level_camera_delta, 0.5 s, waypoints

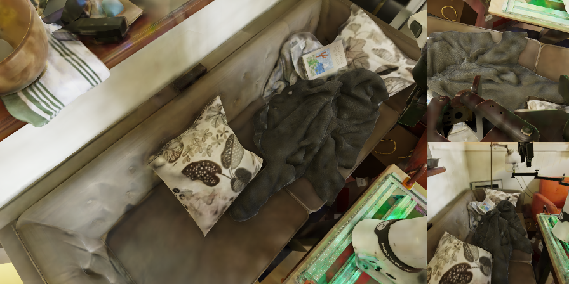R 437 461 279, 31 95 -1, -54 17 -82, 87. Camera 1122, 0 92 39, 100 0 0

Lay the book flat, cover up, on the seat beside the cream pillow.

R516484723507459448500
